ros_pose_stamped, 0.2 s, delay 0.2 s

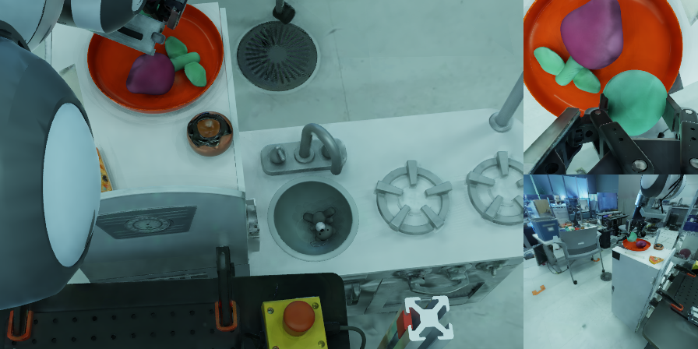R 642 -26 65, 20 6 -98, 35 93 12, 56. Camera 64 -173 822, 42 -1 -91, -2 -100 0
pose: {position: {x: 0.6416, y: -0.0260, z: 0.0654}, orientation: {x: 0.181, y: 0.978, z: 0.046, w: 0.096}}
gripper: {position: 0.0562}

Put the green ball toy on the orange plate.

pose: {position: {x: 0.6412, y: -0.0222, z: 0.0458}, orientation: {x: 0.181, y: 0.978, z: 0.043, w: 0.093}}
gripper: {position: 0.0163}
